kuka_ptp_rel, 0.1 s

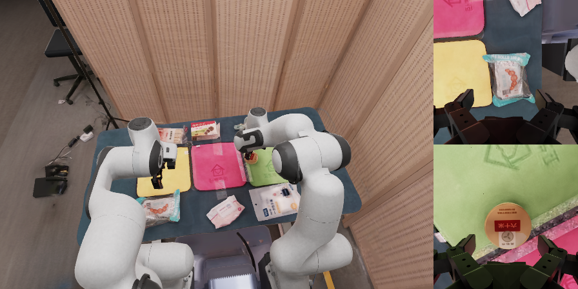R joints 3 26 6 -122 -5 147 83, 568 -164 62, 0 0 -100, -89 45 0, 85. L joints 0 -40 1 -154 1 112 46, 321 257 300, -4 0 -100, -100 1 4, 85. Camera -138 47 1182, 57 -2 -82, -5 -100 -1

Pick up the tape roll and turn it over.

R: PTP_REL {A1 0.06, A2 0.49, A3 -0.12, A4 -0.05, A5 -0.07, A6 0.55, A7 0.02}
